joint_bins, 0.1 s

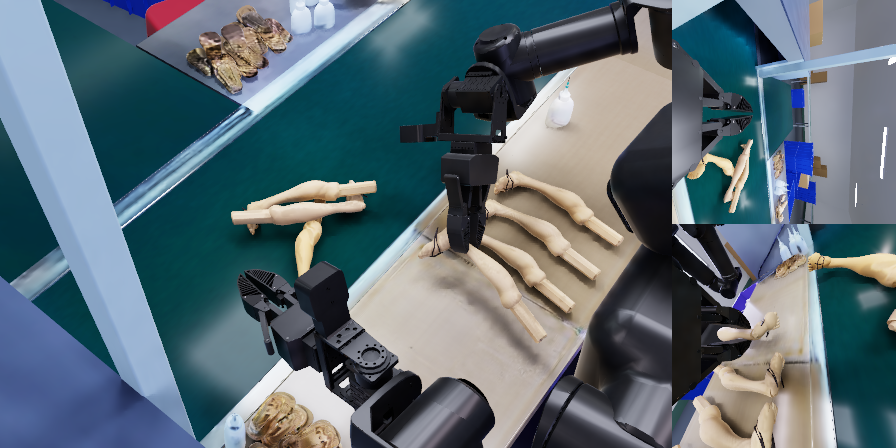R joints -91 -50 109 -87 168 60 -54, 341 -110 80, -39 54 -75, -18 -84 -51, 18. L joints 1 9 9 -158 15 76 -4, 476 222 220, 96 -15 -22, -16 -99 -3, 5. Camera 26 593 1025, 41 -49 -77, -78 -63 -1

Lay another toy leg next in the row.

141 132 115 139 136 139 128 0 128 128 128 128 128 128 128 13
